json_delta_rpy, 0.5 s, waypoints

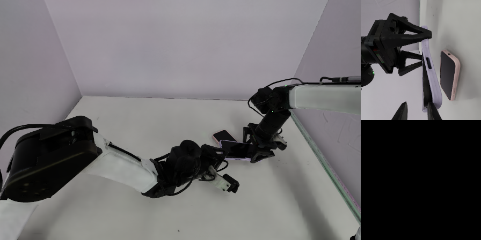R 345 -242 73, -3 25 -97, 100 9 -1, 75. L 296 -131 115, 58 -78 -23, -2 26 -96, 24. Camera -91 4 594, 76 0 -66, 2 -100 1

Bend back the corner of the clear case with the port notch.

{"right": {"position": {"x": -0.6, "y": 0.1, "z": -0.1}, "rotation": {"roll": -0.2, "pitch": 0.3, "yaw": 0.1}, "grip": 0.37}, "left": {"position": {"x": -0.3, "y": 0.5, "z": -5.2}, "rotation": {"roll": 0.9, "pitch": 0.2, "yaw": -0.1}}}
